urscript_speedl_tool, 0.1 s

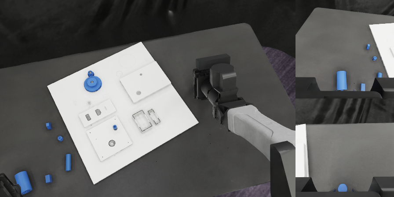R 182 747 394, -17 58 80, 98 0 21, 32. L -332 647 44, -32 64 70, 91 0 42, 32. Camera 780, 1 91 42, 100 -1 0

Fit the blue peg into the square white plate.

speedl(in_tool([-0.001, -0.004, -0.002, 0.00, 0.00, 0.00]), a=5) # right
rq_move(147) # right
speedl(in_tool([0.000, 0.000, 0.000, 0.00, 0.00, 0.00]), a=5) # left
rq_move(145) # left
